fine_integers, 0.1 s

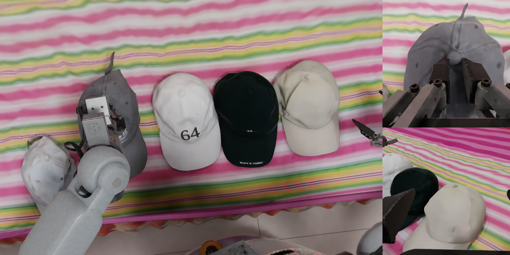R 294 -452 238, 89 36 -28, 37 -93 0, 98. L 542 118 209, 70 -14 -70, -19 -98 0, 16. Camera 119 69 1303, 26 -11 -96, -39 -92 0
29375,-45199,23847,-23048,-4497,-17261,9840,54201,11832,20898,28143,-2738,11784,1631

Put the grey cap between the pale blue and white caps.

29375,-45198,23847,-23048,-4497,-17261,9840,54299,11397,15814,28277,-2713,11618,0
